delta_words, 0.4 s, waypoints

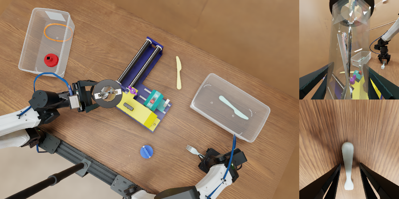R 259 946 -131, -2 100 0, -55 -1 -84, 45. L -158 667 130, 98 -18 12, 17 27 -95, 65. Camera 959, 0 99 16, 100 0 0

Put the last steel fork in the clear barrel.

R left 3 down 1 away 2 ccw 1 tipleft 1 close 45 L right 0 close 40
